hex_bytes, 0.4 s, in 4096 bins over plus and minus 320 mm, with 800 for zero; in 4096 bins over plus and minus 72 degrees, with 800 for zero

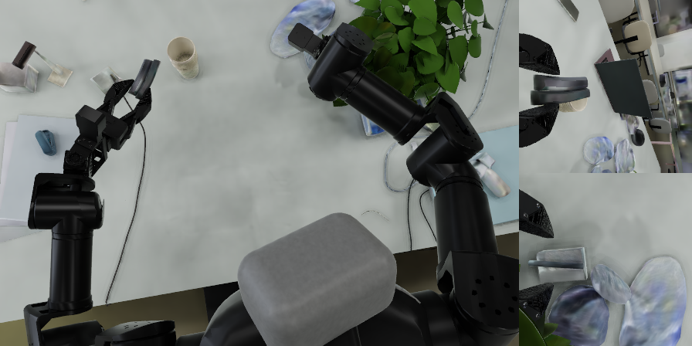R 190 1053 448, 6 98 21, 56 -21 80, 59. L -286 914 368, 36 36 86, 89 14 -43, 38. Camera 1130, 0 98 17, 100 0 0

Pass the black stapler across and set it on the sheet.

800800800800800800590576458611B5781464AFFF
